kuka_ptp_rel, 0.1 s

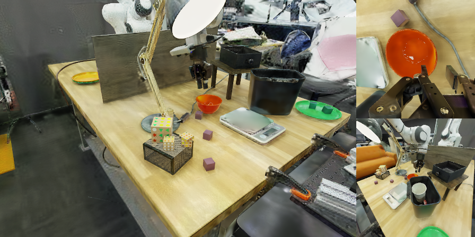R joints 2 49 -6 -79 4 111 90, 653 -34 92, -28 1 -96, 95 -12 -28, 36. Camera 35 587 423, 68 -54 -49, -61 -79 1

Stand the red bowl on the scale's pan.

PTP_REL {A1 -0.09, A2 0.22, A3 0.09, A4 -0.05, A5 0.13, A6 0.14, A7 -0.16}
GRIP(36.2)
